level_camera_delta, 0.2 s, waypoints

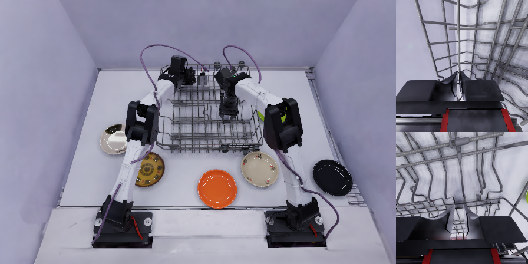R 137 832 561, 3 98 22, 99 0 -12, 26. L -69 805 800, 31 59 74, 3 77 -63, 10. Camera 858, 1 86 50, 100 -1 0

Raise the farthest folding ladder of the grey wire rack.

R509527490493499494499 L502502497498502500499
